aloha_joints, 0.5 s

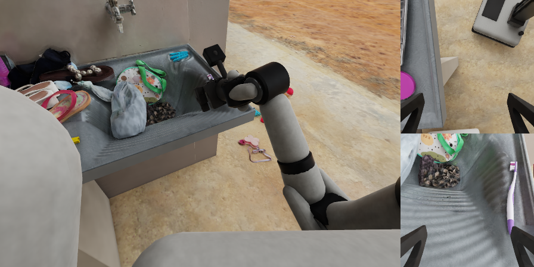R joints -8 2 -27 -134 4 83 1, 558 26 83, 73 37 -57, 51 -86 9, 89. L joints -56 132 -72 -98 32 -34 -72, 180 513 132, 12 -32 -94, -93 -36 0, 89. Torso joints 703. Base. Camera 65 59 420, 69 0 -72, -1 -100 -1
[-0.972, 2.300, -1.259, -1.713, 0.553, -0.597, -1.258, 0.99, -0.147, 0.032, -0.479, -2.331, 0.074, 1.449, 0.017, 0.99, 0.703, 0.000, 0.000, 0.000]

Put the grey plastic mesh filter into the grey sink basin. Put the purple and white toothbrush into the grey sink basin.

[-0.972, 2.300, -1.259, -1.713, 0.552, -0.597, -1.257, 0.99, -0.147, 0.032, -0.479, -2.331, 0.074, 1.449, 0.017, 0.99, 0.703, 0.023, 0.009, -0.029]
